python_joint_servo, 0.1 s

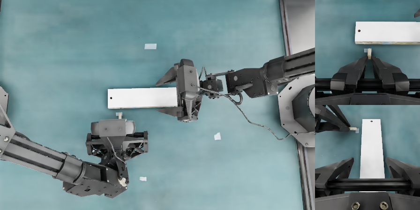R joints -9 15 49 -17 -30 9, 36 -34 41, -3 83 -56, 100 4 1, 66. L joints -24 35 9 -137 -78 40, -32 74 21, 76 2 -66, 3 -100 1, 6. Camera -147 12 769, 21 -5 -98, -1 -100 5
right.servo_j([-0.151, 0.267, 0.848, -0.302, -0.532, 0.153])
right.gripper.move(0.066)
left.servo_j([-0.427, 0.611, 0.152, -2.387, -1.363, 0.707])
left.gripper.move(0.006)

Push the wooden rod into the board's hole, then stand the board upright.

right.servo_j([-0.163, 0.310, 0.831, -0.306, -0.549, 0.151])
left.servo_j([-0.414, 0.620, 0.149, -2.385, -1.360, 0.704])
left.gripper.move(0.000)
